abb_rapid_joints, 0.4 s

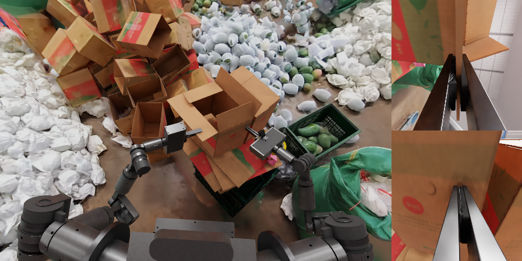R joints 113 -62 -86 -104 55 57 -26, 569 -248 1007, 71 68 -20, 69 -72 0, 0. L joints 56 98 -61 -105 -21 64 -85, 496 3 1087, 46 -87 -17, 12 -13 98, 3. Camera -32 -8 2031, 49 2 -87, 6 -100 1
T_ROB_R: MoveAbsJ [113.1,-62.1,-86.2,-103.5,55.1,57.3,-25.8], vmax, fine, tool0;
T_ROB_R: g_MoveTo 0.0;
T_ROB_L: MoveAbsJ [55.5,97.9,-61.5,-104.8,-20.7,64.2,-84.8], vmax, fine, tool0;
T_ROB_L: g_MoveTo 2.9;

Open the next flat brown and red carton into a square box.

T_ROB_R: MoveAbsJ [112.3,-61.5,-86.1,-103.0,56.0,56.2,-26.8], vmax, fine, tool0;
T_ROB_L: MoveAbsJ [56.4,97.2,-58.9,-104.8,-19.5,62.3,-86.7], vmax, fine, tool0;
T_ROB_L: g_MoveTo 0.2;
